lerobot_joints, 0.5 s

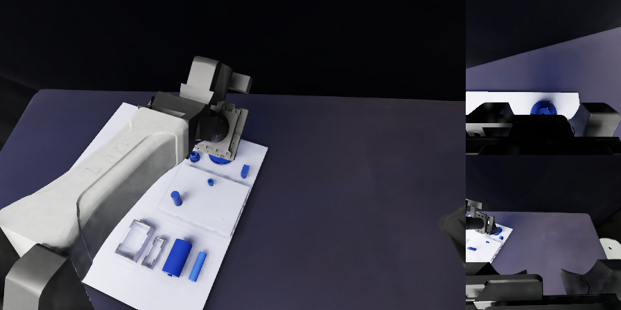R joints 1 72 72 -43 0 0, 332 -245 233, 74 2 -68, 2 -100 0, 73. L joints -19 141 121 -34 0 0, 551 67 30, 55 -18 -82, -32 -95 -1, 45. Camera 225 9 538, 53 5 -85, 5 -100 -3
{"right_j1.pos": 1.0, "right_j2.pos": 72.0, "right_j3.pos": 72.1, "right_j4.pos": -42.7, "right_j5.pos": -0.1, "right_j6.pos": -0.4, "right_grip.pos": 99, "left_j1.pos": -18.6, "left_j2.pos": 141.3, "left_j3.pos": 120.6, "left_j4.pos": -34.2, "left_j5.pos": -0.1, "left_j6.pos": 0.2, "left_grip.pos": 60}

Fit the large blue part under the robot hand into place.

{"right_j1.pos": 1.0, "right_j2.pos": 72.0, "right_j3.pos": 72.1, "right_j4.pos": -42.7, "right_j5.pos": -0.1, "right_j6.pos": -0.4, "right_grip.pos": 99, "left_j1.pos": -18.6, "left_j2.pos": 141.4, "left_j3.pos": 121.1, "left_j4.pos": -33.8, "left_j5.pos": -0.2, "left_j6.pos": 0.3, "left_grip.pos": 59}
